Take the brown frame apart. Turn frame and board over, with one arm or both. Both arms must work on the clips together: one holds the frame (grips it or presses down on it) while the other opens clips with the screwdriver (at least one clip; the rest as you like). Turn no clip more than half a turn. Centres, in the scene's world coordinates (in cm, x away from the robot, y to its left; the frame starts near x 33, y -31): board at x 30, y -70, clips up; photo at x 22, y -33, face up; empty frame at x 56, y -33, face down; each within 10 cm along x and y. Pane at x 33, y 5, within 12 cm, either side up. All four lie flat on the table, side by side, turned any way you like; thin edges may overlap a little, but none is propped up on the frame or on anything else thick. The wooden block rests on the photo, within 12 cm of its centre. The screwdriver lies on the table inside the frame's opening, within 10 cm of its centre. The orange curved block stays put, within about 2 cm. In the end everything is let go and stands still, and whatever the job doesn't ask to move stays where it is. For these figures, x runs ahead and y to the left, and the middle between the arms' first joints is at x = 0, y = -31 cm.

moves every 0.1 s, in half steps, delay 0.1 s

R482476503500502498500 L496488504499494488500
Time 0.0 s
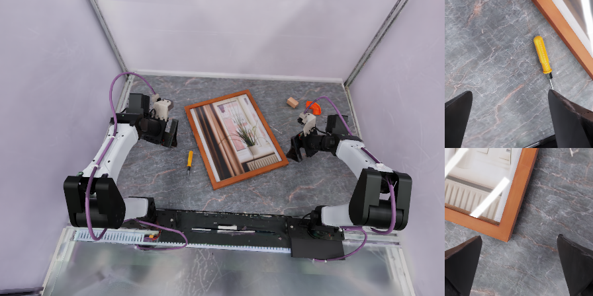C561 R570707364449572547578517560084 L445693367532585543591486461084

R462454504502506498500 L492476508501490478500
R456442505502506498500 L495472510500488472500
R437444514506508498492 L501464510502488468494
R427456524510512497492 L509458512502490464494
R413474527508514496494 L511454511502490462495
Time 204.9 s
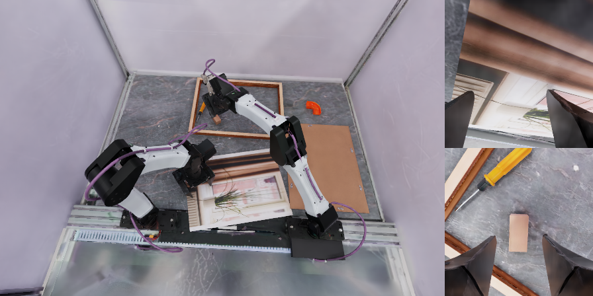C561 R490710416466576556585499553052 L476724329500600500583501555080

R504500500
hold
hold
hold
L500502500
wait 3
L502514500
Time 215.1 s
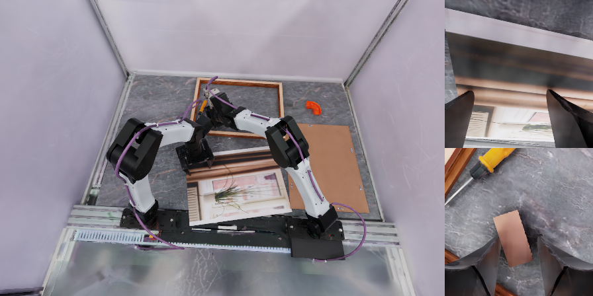C561 R489724413466570563588500548034 L475725350500600498593501536080

R510510503498500498475
R510510503500500498475
R510510501498500498475
R510510501
R510510501
R510510501
R510510501
R510510501
R510510501
R510510501
R510510501
R510502501498500498525
R510494501498500498525
R504492506500492498523
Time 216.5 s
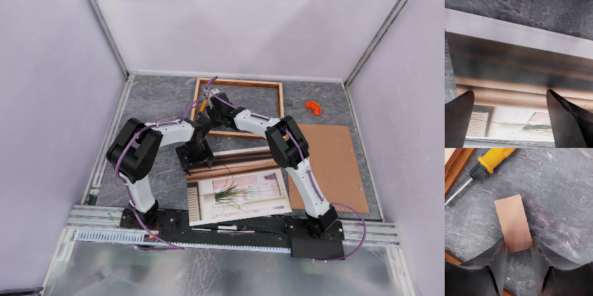C561 R490724413466569564588499548048 L475725350500600498593501536080

R496490506502482500500
R488488509502474502500
R485486511504468502500
R485486511504472504500
R481484513506470504500
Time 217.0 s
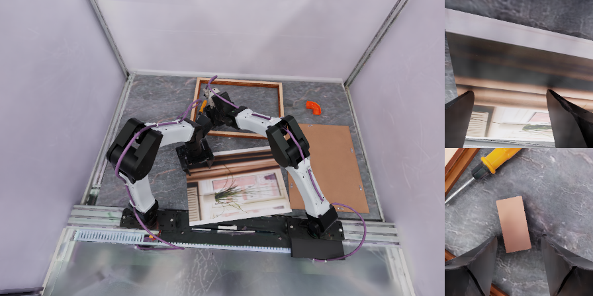C561 R489724414460569560583499555050 L475725350500600498593501536080

R477482515506470504500
R477480515508472506500
R483484515506478504500
R491486513506486504500
R493486512504490504500
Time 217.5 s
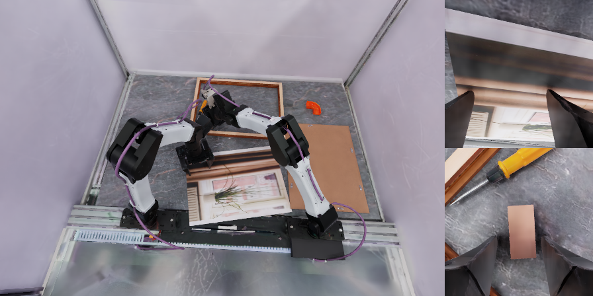C561 R487724414453568556577500564050 L475725350500600498593501536080

R495486512504494504500
R495486512504494504500
R495486512504494504500
R495486512504494504460
R495486512504494504460
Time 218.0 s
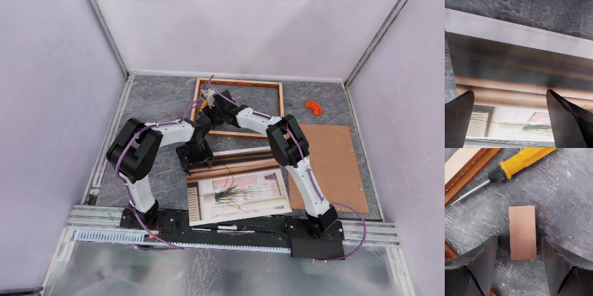C561 R487724414452568556576500565039 L475725350500600498593501536080

R495486514504496502462
R497486512504496502477
R497486512504496502477
R501486510504498502477
R501486510
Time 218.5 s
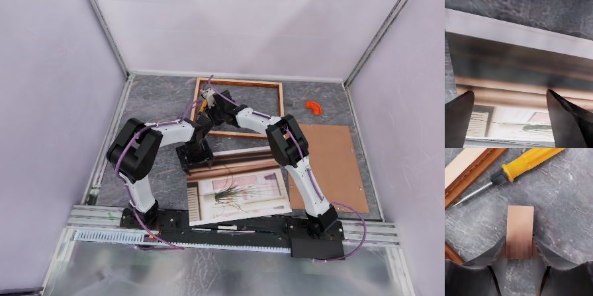C561 R486724414451568555575500566024 L475725350500600498593501536080

R501486510
R499486510
R498486508
R498488508
R498488506
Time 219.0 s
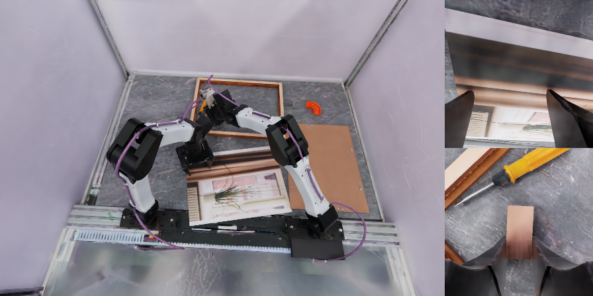C561 R486724414451568555574500567024 L475725350500600498593501536080

R498488506
R498488506
R498488506
R498488506
R498488506
R498488506
R498488506
R498490506
R498490504
R498490504
R498490506
R498490504
R498490504
R498490504
R498490504
R498490504
R498492504
R498492504
R498492504
R500464504
R502436504
R504410502
R508388500
R539368484
R566350470
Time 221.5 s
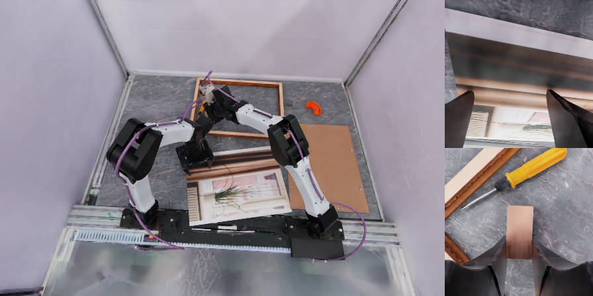C561 R485718415451568554574500567024 L475725350500600498593501536080

R583366455
R589396445
R580438435496494500490
R553480443492492496490
R550500435492490496490
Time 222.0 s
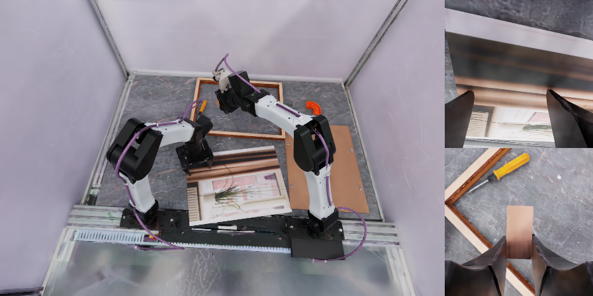C561 R499694410451564559576498565024 L475725350500600498593501536080

R552502427494492498490
R563500412494492500490
R548478435500492504490
R541466445506492508490
R541472443506492508490
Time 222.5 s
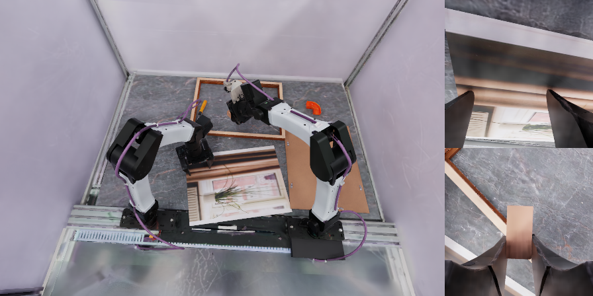C561 R511695398453569554575499566024 L475725350500600498593501536080

R552490425502492504490
R542494437502492504490
R534496436502492504490
R530504430504492506490
R531516416500492504490
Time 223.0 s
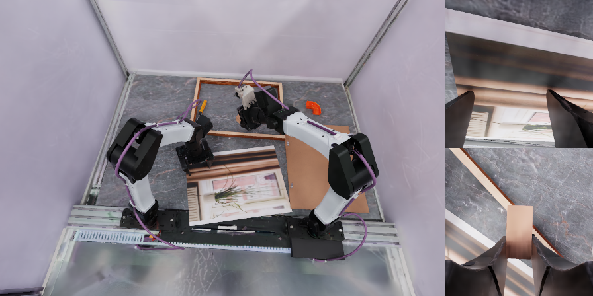C561 R519693388451568555574499567024 L475725350500600498593501536080

R527524408500494504490
R515522415502494504490
R507526421502494506490
R498522440502496504490
R495520448
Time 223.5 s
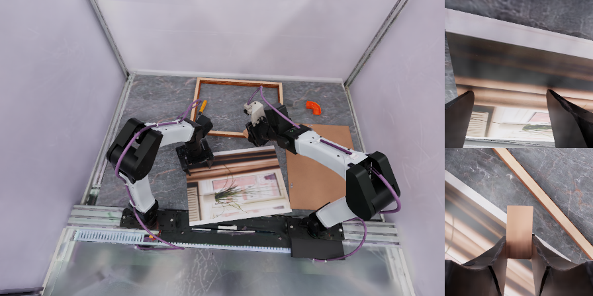C561 R526697373450568554573499568024 L475725350500600498593501536080

R495518456
R497520454
R499518456
R498516462
R498516466
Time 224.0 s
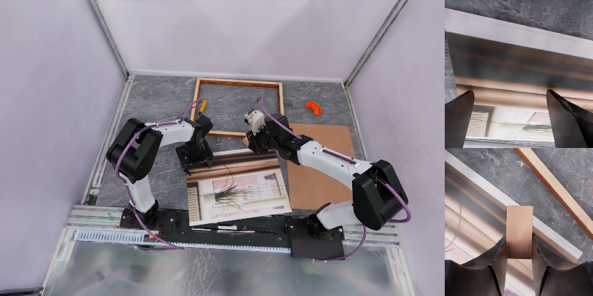C561 R526700366449567555572498569024 L475725350500600498593501536080

R498518468
R498518468
R500518466
R498516470
R498514474
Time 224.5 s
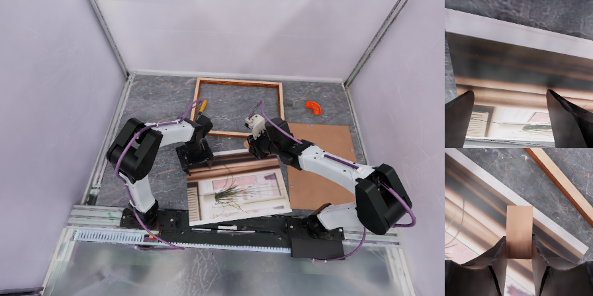C561 R526701363450567555573498569024 L475725350500600498593501536080

R497512480
R497512482
R497512482
R499512482
R499510484
